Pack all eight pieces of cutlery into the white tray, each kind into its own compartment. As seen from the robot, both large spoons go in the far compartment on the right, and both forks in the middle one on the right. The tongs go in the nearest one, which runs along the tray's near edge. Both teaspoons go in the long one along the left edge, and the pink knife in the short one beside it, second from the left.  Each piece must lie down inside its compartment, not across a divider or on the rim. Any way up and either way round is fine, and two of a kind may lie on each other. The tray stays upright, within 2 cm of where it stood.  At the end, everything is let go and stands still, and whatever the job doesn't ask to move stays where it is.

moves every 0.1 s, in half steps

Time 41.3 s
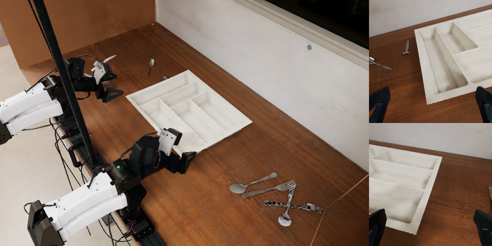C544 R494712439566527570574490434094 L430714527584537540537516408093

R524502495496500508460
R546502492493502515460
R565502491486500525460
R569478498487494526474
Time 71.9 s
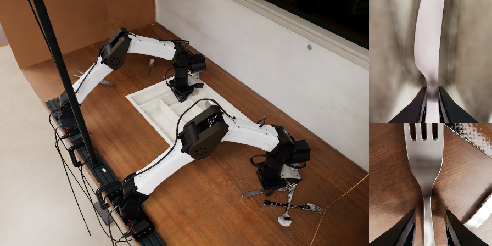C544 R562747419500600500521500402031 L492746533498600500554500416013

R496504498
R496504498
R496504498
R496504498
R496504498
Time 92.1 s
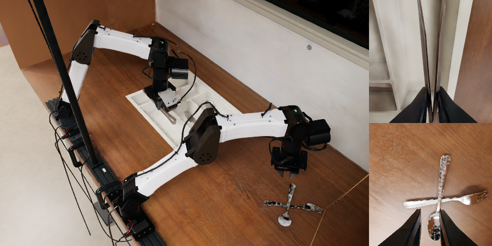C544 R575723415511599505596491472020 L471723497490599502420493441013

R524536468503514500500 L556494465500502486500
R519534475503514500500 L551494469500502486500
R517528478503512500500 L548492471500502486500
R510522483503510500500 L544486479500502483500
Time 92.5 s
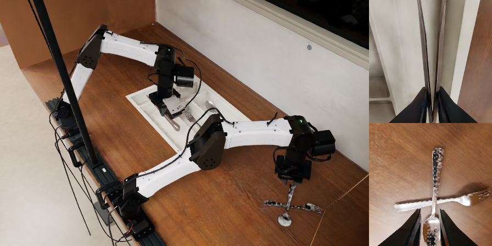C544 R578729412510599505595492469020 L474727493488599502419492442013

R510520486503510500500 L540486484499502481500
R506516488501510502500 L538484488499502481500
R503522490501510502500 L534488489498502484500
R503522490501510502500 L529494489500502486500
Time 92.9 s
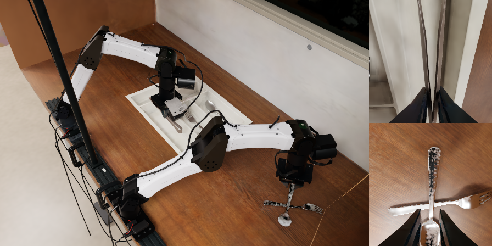C544 R580731411511599506594492467020 L476728492491600502419494442013

R500522490500510503500 L528496488499502488500
R492528489500510507500 L524498488499504488500
R492528489500508507500 L522496489500504490500
R492526489500508507500 L520488491499502488500
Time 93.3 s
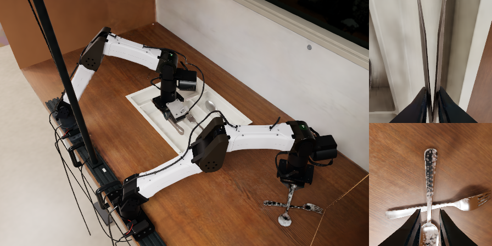C544 R580732411511599506594491466020 L478730491491600502419494442013

R492520489501508504500 L516486491500502490500
R492518489501508504500 L517486493500502490500
R490516490499508506500 L517486493500502490500
R490510490501506504500 L517486493499502488500
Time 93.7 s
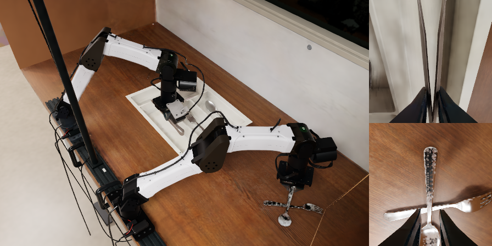C544 R580734410510599506593492465020 L478730491492600502418495443013

R491508491501506504500 L514486495499502491500
R494504495 L508486497500502493500
L506486498
L504486499
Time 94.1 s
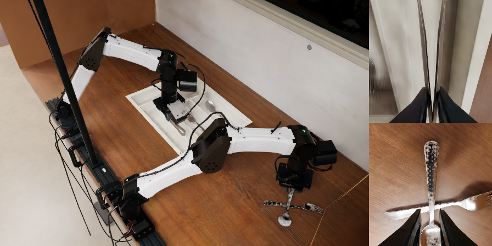C544 R579735409509599506593494463020 L479730490494600502418496443013

L503486500
R500496503 L503486500
R501496502 L503486500
R501496502 L503488500
R501496502 L501490502
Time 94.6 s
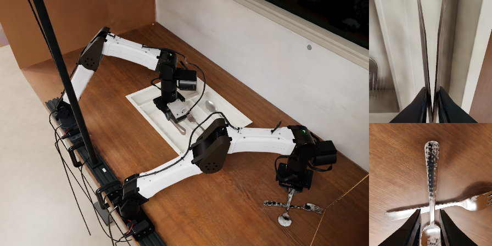C544 R579736409509599506592494462020 L480729490495600502418498443013

R501496502 L500494500
R501496502
R501496502
R501496502
R501496502
R501496502
R501496502
R501496502
R503496500
hold
R503496500
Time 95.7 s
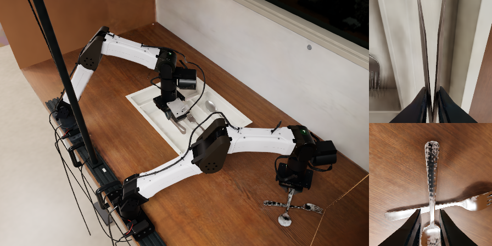C544 R579736409509599506592494462020 L480728490496600502418498443013

R506508501499500498512 L500520500
R507520503496502498512 L500538500
R507532503494502502506 L498552501
R502542499492504506500 L496556501
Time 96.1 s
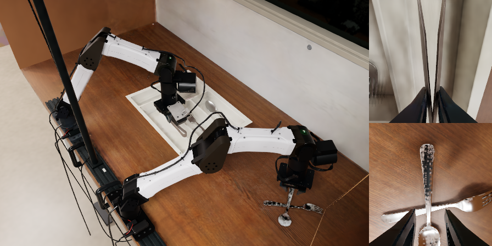C544 R580736410511599506592492462031 L480733490498600502418500443013

R498542494490504507500 L497544502
R499548496490502507500 L494544502500500507500
R502544499492502506500 L497546502500500507500
R503544500493502505500 L494550502500498507500
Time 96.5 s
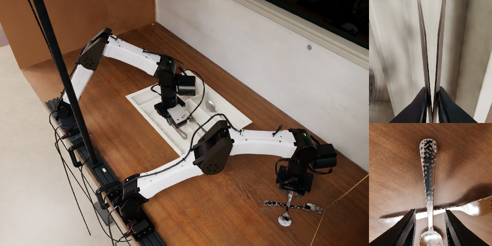C544 R580740409508600504592494460031 L481736490500600502417501444013

R504542502493500505500 L492552503501498509500
R504538502495500503500 L490552502500498510500
R504538502494500502500 L491552504500498510500
R504534502494500502500 L490550502501498512500
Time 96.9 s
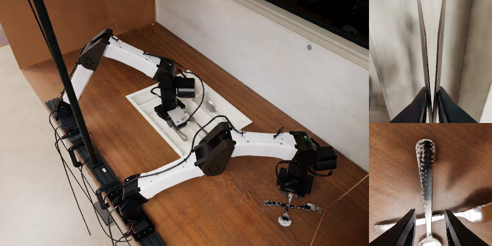C544 R581742409508600504591494460031 L481738490501600502417502444013

R498538501495500506500 L490552502501498512500
R494544502494500509500 L491554504501498512500
R497540502494500509500 L491550504501498512500
R497530502495498506500 L490544502501498512500
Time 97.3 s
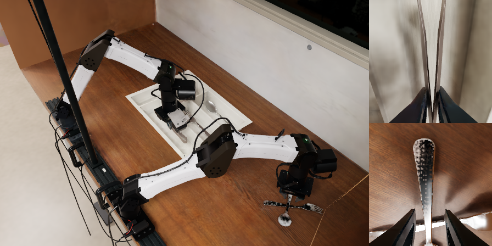C544 R581745409506600504592496460031 L481741490500600502417501444013

R500522503495498503500 L491540504500498510500
R498520501494498502500 L491538504500498510500
R497520502494498502500 L491536504501498512500
R497520502495498503500 L491536504500498510500
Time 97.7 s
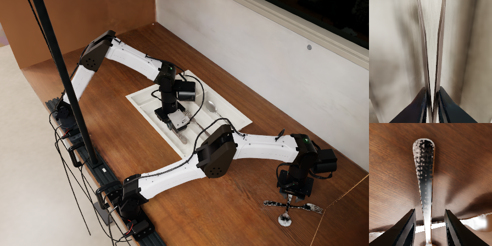C544 R581745409507600503592495460031 L480743490499600502417500444013

R494520502 L492530503501498509500
R494518499 L495514503
R496514498 L500504503
R496510498
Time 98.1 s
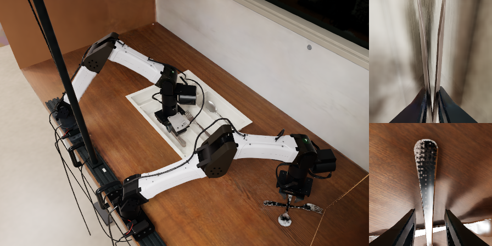C544 R581746409506600502592495461031 L480745490496600502417498444013

R497508500
R497506500
R497504500
hold
